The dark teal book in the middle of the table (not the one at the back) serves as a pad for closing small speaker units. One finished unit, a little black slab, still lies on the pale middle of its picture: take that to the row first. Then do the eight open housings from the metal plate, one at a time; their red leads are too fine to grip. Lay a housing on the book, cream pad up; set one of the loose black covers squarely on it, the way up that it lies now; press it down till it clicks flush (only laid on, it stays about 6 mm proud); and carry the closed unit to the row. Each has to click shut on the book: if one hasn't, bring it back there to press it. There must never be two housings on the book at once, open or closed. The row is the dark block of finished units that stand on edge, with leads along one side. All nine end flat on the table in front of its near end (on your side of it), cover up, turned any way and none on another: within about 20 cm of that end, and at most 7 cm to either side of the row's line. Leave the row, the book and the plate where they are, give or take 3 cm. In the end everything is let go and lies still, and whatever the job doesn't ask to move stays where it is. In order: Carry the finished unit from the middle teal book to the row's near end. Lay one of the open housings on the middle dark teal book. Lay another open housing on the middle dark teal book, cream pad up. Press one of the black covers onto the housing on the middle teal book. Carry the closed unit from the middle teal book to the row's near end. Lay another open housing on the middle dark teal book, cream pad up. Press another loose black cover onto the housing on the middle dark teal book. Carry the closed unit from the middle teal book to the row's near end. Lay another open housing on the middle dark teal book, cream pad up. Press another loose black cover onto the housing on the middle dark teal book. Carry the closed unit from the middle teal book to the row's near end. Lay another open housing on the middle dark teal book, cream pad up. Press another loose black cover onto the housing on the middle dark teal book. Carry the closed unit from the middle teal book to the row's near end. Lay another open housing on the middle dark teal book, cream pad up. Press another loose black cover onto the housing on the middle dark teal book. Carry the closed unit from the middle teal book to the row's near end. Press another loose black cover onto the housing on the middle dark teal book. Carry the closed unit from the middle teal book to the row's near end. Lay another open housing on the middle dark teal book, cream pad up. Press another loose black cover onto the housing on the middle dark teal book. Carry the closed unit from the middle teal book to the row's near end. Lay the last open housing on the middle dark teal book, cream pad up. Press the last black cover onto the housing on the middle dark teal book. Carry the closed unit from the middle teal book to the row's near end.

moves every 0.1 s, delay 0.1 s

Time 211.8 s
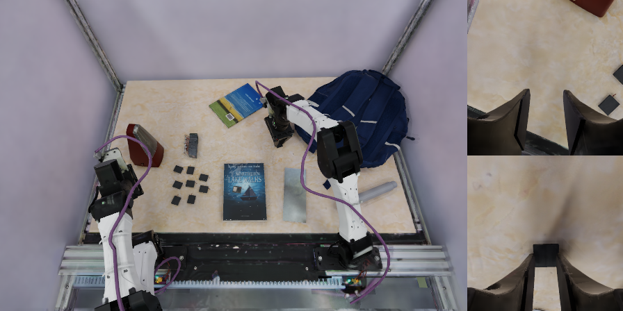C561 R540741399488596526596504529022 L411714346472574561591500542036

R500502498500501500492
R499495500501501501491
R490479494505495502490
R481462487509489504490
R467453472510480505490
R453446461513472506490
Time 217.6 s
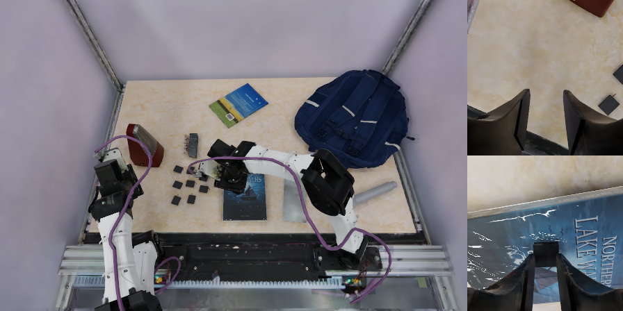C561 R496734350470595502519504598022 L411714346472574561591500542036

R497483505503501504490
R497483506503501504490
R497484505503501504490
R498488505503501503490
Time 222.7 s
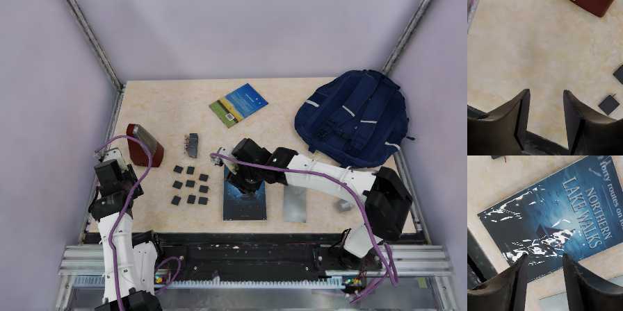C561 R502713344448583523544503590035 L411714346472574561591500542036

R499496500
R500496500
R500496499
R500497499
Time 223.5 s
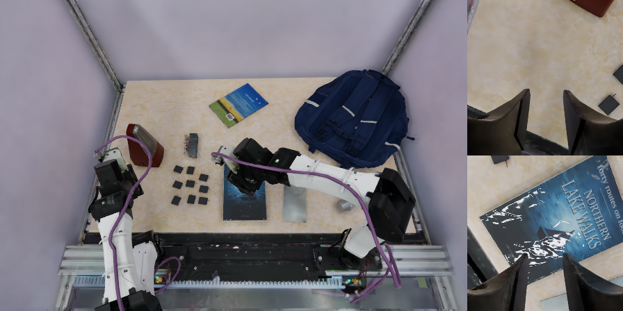C561 R502712344447581524545504589035 L411714346472574561591500542036

hold
hold
hold
hold
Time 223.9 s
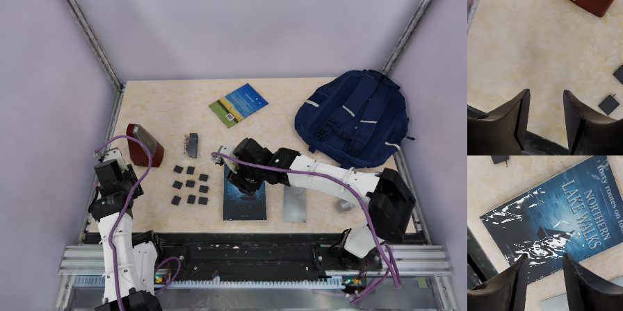C561 R502712344447581524545504589035 L411714346472574561591500542036

hold
hold
hold
hold
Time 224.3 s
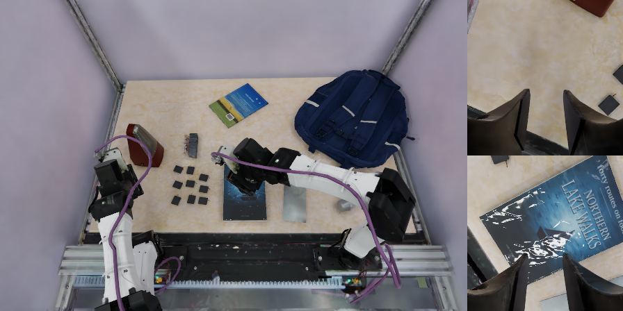C561 R502712344447581524545504589035 L411714346472574561591500542036

hold
hold
hold
hold
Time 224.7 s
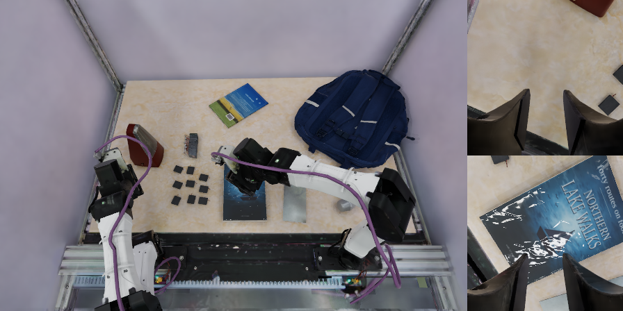C561 R502712344447581524545504589035 L411714346472574561591500542036

done
